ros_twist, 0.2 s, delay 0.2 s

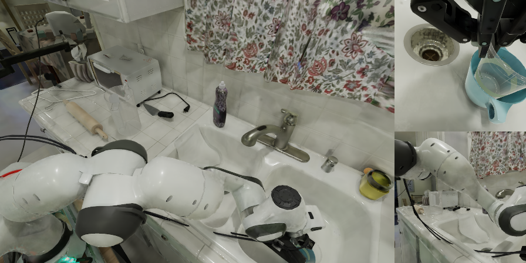R 600 -586 -99, 25 -30 -92, -4 -95 29, 7. Camera 187 -490 687, 51 50 -70, 70 -72 0

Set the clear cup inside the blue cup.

twist: {linear: {x: -0.001, y: -0.002, z: 0.001}, angular: {x: 0.00, y: 0.00, z: 0.00}}
gripper: {position: 0.008}
